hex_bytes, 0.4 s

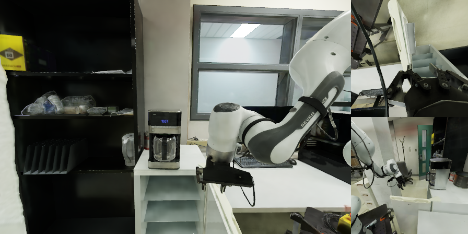R 148 348 497, 2 96 29, -99 -2 12, 60. Camera 443, 0 14 99, 100 -1 0

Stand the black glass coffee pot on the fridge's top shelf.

6A49C47B37BF6A17CE509
